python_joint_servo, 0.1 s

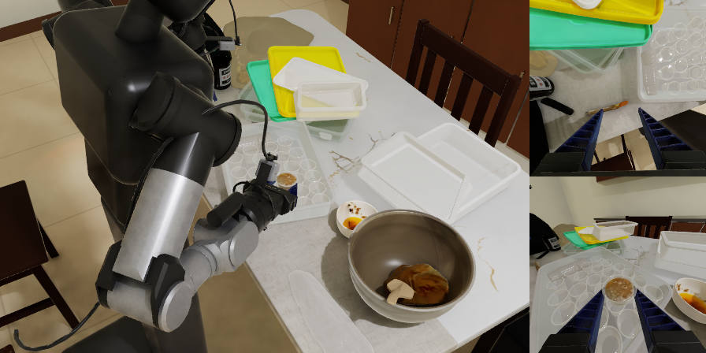R joints 38 -33 25 -130 12 -1 -71, 268 -121 101, 87 44 -24, 45 -89 -1, 51. L joints -29 98 -36 -136 77 54 57, 301 256 142, 28 -22 -94, -41 -91 9, 66. Camera -289 -807 978, 42 58 -70, 81 -59 -1
right.servo_j([0.670, -0.573, 0.444, -2.276, 0.204, -0.018, -1.240])
right.gripper.move(0.051)
left.servo_j([-0.511, 1.715, -0.622, -2.374, 1.347, 0.941, 0.993])
left.gripper.move(0.066)

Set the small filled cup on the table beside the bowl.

right.servo_j([0.730, -0.551, 0.378, -2.275, 0.191, -0.050, -1.235])
right.gripper.move(0.048)
left.gripper.move(0.067)
